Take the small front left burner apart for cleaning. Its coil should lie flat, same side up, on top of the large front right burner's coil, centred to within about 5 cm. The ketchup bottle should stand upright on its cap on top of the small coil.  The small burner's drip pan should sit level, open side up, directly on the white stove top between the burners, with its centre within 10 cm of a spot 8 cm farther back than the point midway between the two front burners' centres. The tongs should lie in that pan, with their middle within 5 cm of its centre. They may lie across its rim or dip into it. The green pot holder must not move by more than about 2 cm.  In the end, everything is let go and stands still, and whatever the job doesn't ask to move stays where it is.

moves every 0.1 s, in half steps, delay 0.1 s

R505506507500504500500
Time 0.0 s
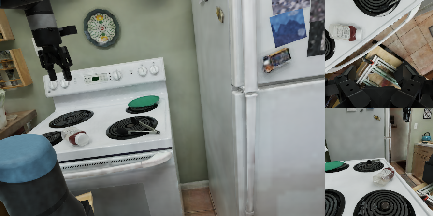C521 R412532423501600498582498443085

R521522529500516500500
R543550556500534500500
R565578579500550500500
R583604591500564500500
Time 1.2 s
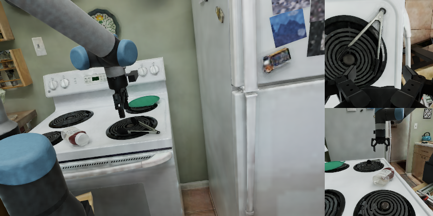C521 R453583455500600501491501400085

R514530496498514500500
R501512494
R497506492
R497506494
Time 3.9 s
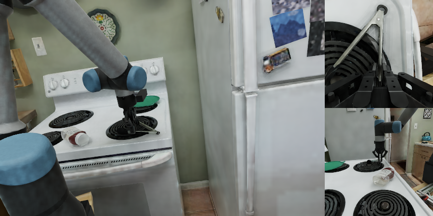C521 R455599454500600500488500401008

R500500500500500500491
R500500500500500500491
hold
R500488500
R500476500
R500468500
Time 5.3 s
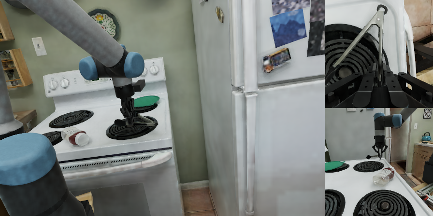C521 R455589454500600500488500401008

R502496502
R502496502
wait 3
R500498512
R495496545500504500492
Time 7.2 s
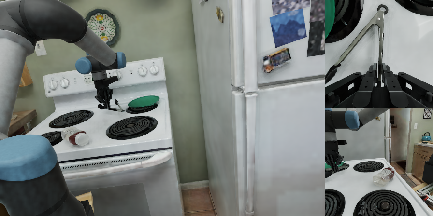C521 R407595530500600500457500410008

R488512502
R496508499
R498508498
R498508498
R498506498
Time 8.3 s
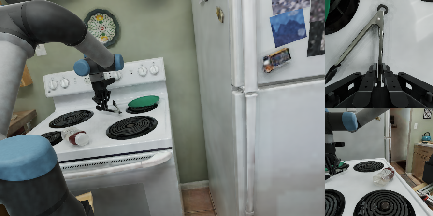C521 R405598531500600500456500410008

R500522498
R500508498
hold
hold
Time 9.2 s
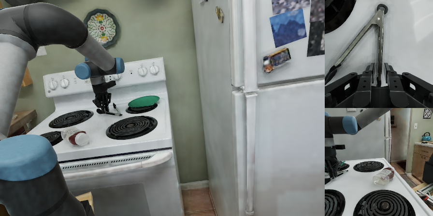C521 R405601530500600500456500410030

R500486500500500500524
R500472502500500500524
R500464500502500500524
R500462502502500500511
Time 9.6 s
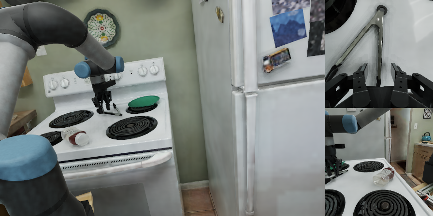C521 R405598530500600499456499410053

R500458502
R500460502
R500468502
R501480504
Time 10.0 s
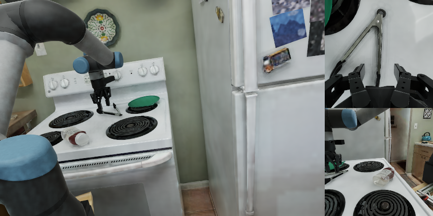C521 R405593530500600499456499410054

R501488504
R501490504
R500492502
R500492502
R500494502
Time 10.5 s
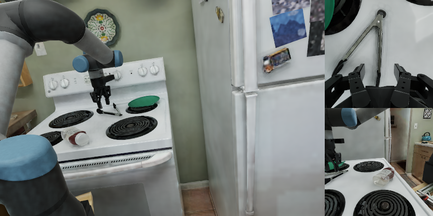C521 R405592530500600500456500410054

R500496502
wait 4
R465502485498490500500
R380508443498460500500
R277518380496422499500
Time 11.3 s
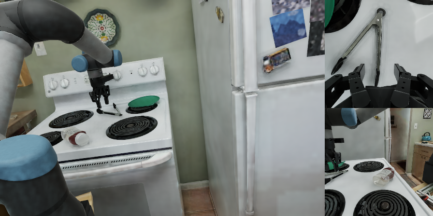C521 R398592527500600499463499407054

R325516401496436499500
R309520365494426499500
R302522330494416501500
R329522348496428501500
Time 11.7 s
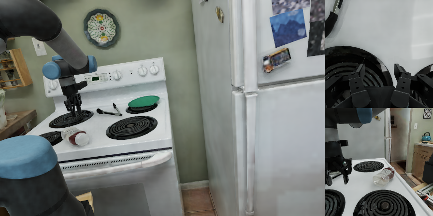C521 R366595507501600497504497400054

R377516371496442501500
R421514407498460500500
R435510421498466500500
R487504480500490500500
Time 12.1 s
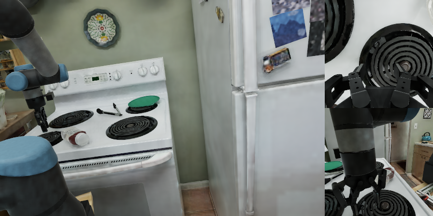C521 R341597482502600496543495410054

R502504498
R502504500
R502504500
R502504500
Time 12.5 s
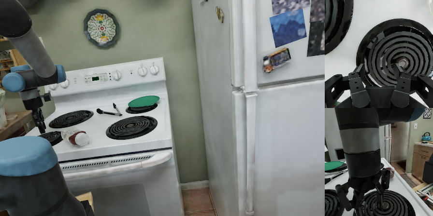C521 R341598482502600495543495410054

R502504500
R502504500
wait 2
R502508498
R502512498
R502514500
R502512500
R502512500
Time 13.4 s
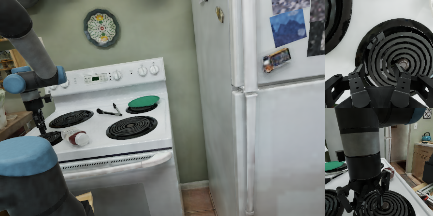C521 R341599482502600495543495410054

R502512498
R500510500
R500510500
R500508500
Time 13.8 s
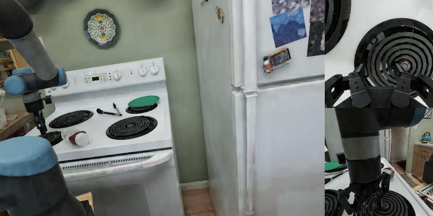C521 R341601482502600495543495410054

R500508500
R502506498
R502508498
R502508498
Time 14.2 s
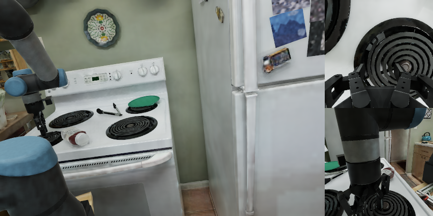C521 R342602482502600495543495410054

R500506500
R500506500
R500506500
R500506500
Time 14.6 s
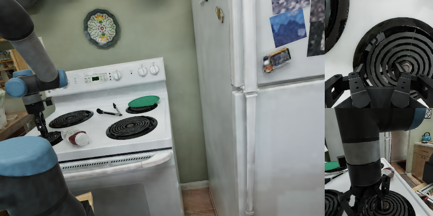C521 R342603482502600495543495410054

R500506500
R500508498
R500508498
R500506498
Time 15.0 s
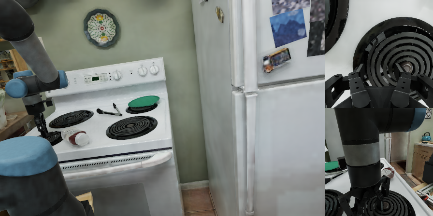C521 R342604482502600495543495410054

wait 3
R502500498
hold
R502500498500502500486
R500498500500502500486
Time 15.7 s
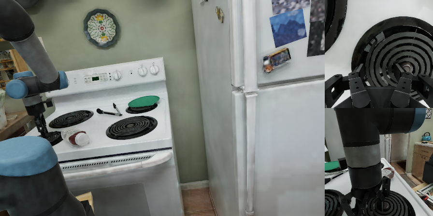C521 R342604482502600495543495410053

R500498500500502500487
R500500500500500500490
R500500500500500500490
R500500500500500500490
R500496498492500501490
R500494498484500504490
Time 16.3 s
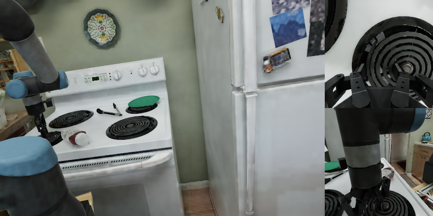C521 R342604482502600495543495410050

R500490498479500505490
R500490498479500507490
R499490494481500505490
R497490494483500505490
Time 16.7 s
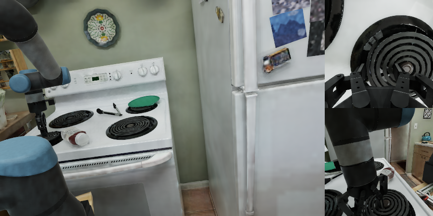C521 R342603481499599483543485411050

R496490488490500503490
R494492485
R493490479
R491486481
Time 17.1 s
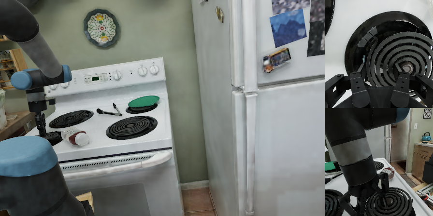C521 R341602478497597477543480412050

R491476483
R492468489
R495470493
R495470497504500499490
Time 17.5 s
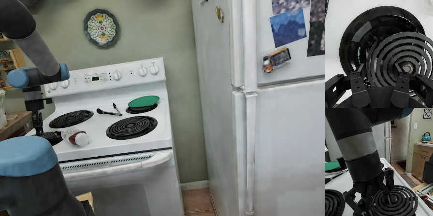C521 R340598475497597477543480412050

R496466501508500499490
R496460503512500498490
R498460502514500498490
R498460502514500496490
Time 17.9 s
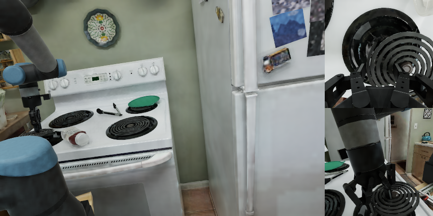C521 R340594475498598481543484411050

R498472502510500497490
R496472503508500499490
R496470503510500498490
R498460502512500498490
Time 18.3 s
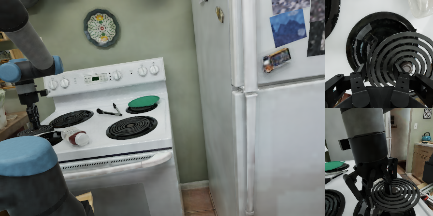C521 R340588475500599487542488410050

R498460502514500498490
R498460500514500498490
R496472501510500498490
R498484500
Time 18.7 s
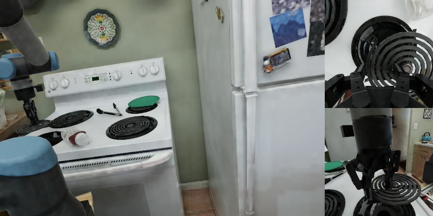C521 R340583475502600495542494409050

R498492502
R498492502
R498492502
R498492502
R498494502
R498496502
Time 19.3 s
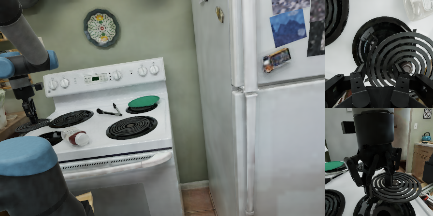C521 R340582475502600495542494409050

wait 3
R507500505
R533500515500496500490
R570502532500492500490
R608504544500488500490
R641508551500486500490
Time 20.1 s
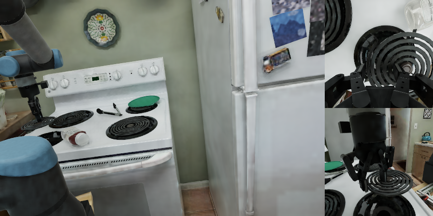C521 R350582480502600495546495411050

R668508551500482500490
R691510548500482500490
R704510538500480500490
R710510527500480500490
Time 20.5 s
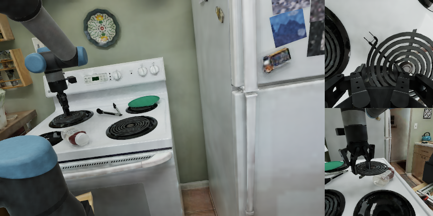C521 R383583490502600496556496417050

R708510513500480498490
R702510499500480498490
R686510488498482498490
R665508479498484500490
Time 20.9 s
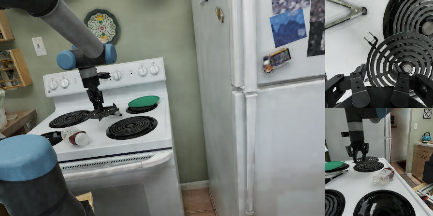C521 R419584491503600497566496425050

R636508475498488500490
R602506476500490500490
R562506482498494498490
R527504490
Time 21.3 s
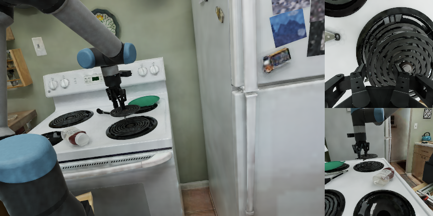C521 R438584488503600497570495429050

R507504495
R502504498
R504504497
R502504498
R502504498
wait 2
R500530500
R500582500
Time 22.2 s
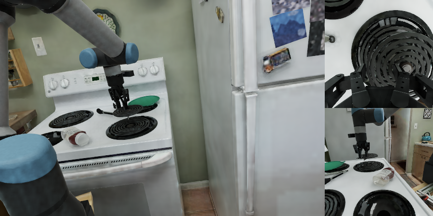C521 R441586488504600496571494430050

R500602498
R499568496
R500522498
hold
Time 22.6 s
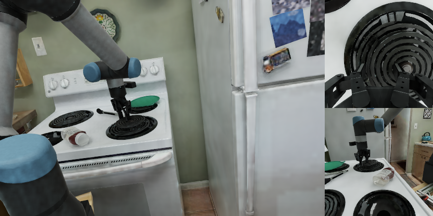C521 R440598487504600496571494430050

hold
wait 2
R500500500502500500514
R498500500
hold
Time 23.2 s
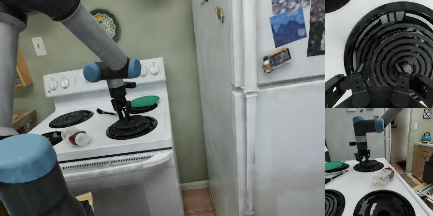C521 R440599487504600496571495430058

R498498502500500500496
R498488502500500500490
R498478502500500500491
R500472500
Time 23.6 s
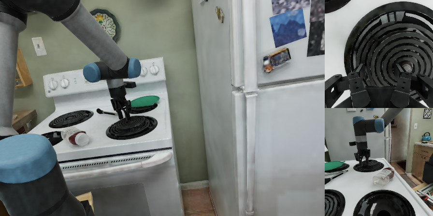C521 R440597487504600496571494430054

R500472502
R500478502
R498484502
R498480502500500500531
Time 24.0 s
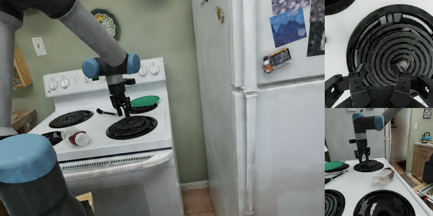C521 R440594487504600496571494430054

R500470502500500500531
R501462504502500500530
R500464502502500500517
R501476504
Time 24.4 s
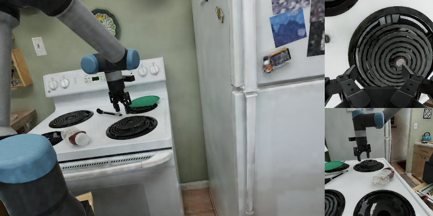C521 R440590487504600496571494430083

R500488502
R501494504
R498496502
R498496502
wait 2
R492500501498494500500
R473502498494482499500
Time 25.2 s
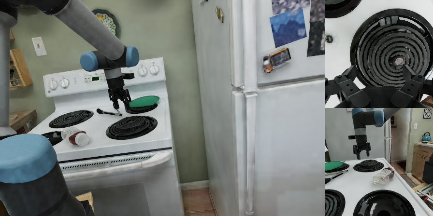C521 R440588487504600496571494430085

R446504494486464500500
R419506488480446499500
R398508483471432498500
R383506475467420497500
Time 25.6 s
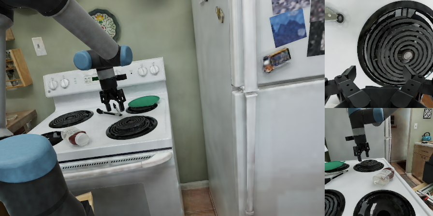C521 R430588486506599488586489450085

R374504467462410500500
R370500459460406500500
R372496455458404502500
R379492452458408500500
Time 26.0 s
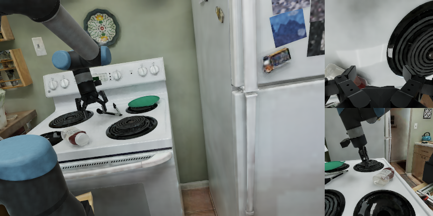C521 R404587479520593470597483515085

R390490452458412502500
R404488454460422500500
R421488459464434501500
R441492469472450500500
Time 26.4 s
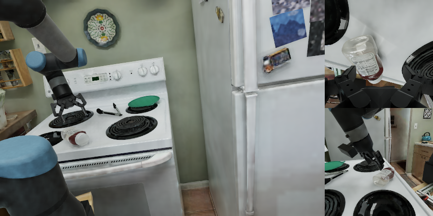C521 R386585470537585462577495564085

R464496479484470500500
R484500490492486499500
R496502499
hold
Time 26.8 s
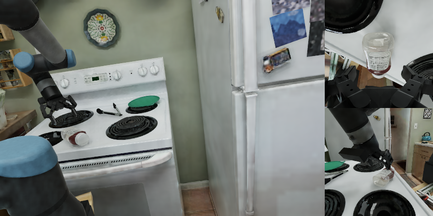C521 R381584468542582461568500573085

hold
R500504498
R500504498
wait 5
R507524495
R525570478
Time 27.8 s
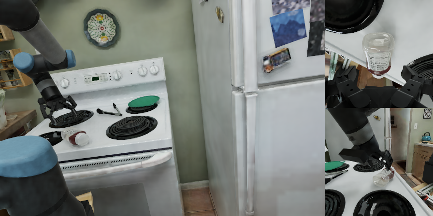C521 R381585468542582461568500574085

R541610461
R538600460
R521552479
R507514493
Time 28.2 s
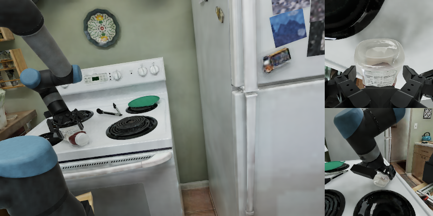C521 R386600462542582461568500574085

hold
hold
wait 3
R500500500500502500460
R500500500500502500460
